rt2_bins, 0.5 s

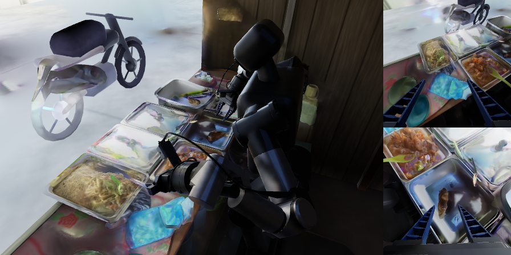R 259 -251 137, 31 44 -84, 82 -57 1, 59. L 247 405 290, 75 -32 -57, -42 -91 -4, 101. Camera -99 923 926, 34 -74 -58, -91 -41 0

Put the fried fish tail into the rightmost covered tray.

0 121 133 96 126 129 133 104 128 128 128 128 128 128 0
